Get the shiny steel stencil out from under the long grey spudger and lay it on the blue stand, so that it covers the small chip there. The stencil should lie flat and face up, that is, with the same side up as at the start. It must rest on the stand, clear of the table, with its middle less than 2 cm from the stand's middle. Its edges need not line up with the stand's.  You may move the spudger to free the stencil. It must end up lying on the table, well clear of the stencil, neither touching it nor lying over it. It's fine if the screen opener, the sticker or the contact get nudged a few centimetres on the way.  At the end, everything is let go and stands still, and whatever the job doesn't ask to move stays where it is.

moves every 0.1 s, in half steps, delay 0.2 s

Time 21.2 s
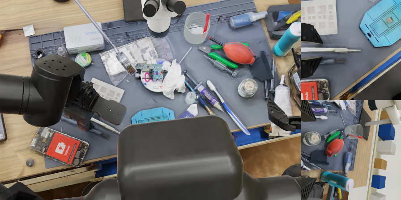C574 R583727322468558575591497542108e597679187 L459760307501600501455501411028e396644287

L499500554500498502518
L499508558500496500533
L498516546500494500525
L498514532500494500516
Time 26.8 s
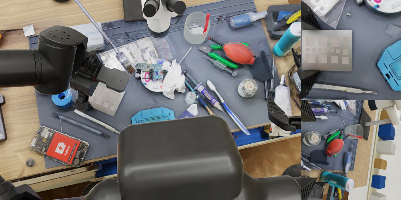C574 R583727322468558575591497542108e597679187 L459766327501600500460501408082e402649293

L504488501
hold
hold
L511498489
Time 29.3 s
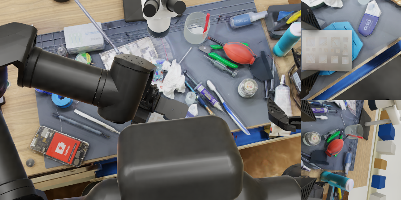C574 R583727322468558575591497542108e597679187 L494763307500600501460501408082e425660306

L502506502
hold
hold
hold
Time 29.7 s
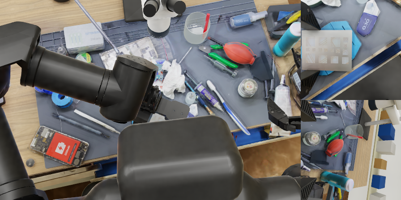C574 R583727322468558575591497542108e597679187 L495764306501600501461501408082e426660306

hold
L504502499
L508500497
L504500497500500502514
L502500500500500502507
L500498500500500500516
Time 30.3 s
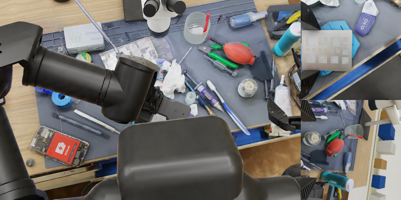C574 R583727322468558575591497542108e597679187 L496764306500600501460501408082e427660306

L500496500500500500511
L501476496500500500508
L501456490
L505436476
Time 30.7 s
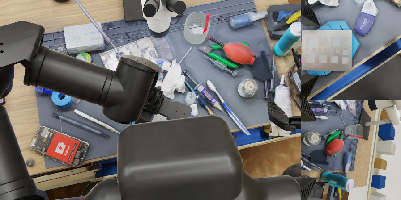C574 R583727322468558575591497542108e597679187 L496763306500600500460500408098e427660307

L507424461
L511450477e504476502
L509482495e504480502
L501496506
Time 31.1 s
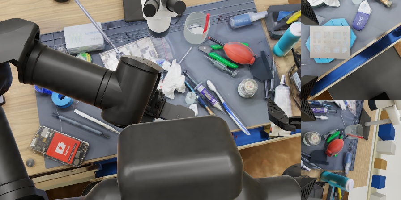C574 R583727322468558575591497542108e597679187 L496752300499600500461500408100e427657307

hold
hold
hold
hold
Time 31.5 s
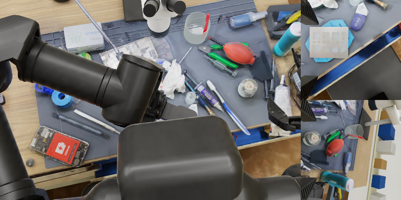C574 R583727322468558575591497542108e597679187 L497750300500600501460500408100e427655307

hold
hold
hold
hold
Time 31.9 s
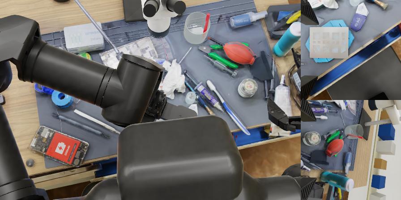C574 R583727322468558575591497542108e597679187 L497750300500600501460501408100e427655307

hold
hold
hold
hold
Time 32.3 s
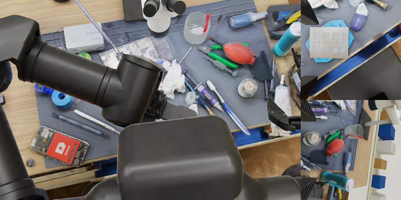C574 R583727322468558575591497542108e597679187 L497750300500600501460501408100e427655307

hold
hold
hold
hold
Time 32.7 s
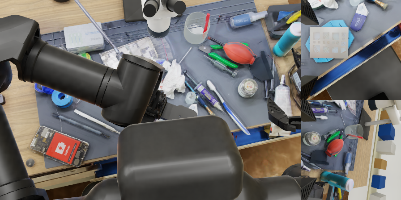C574 R583727322468558575591497542108e597679187 L497750300500600501460501408100e427655307

done
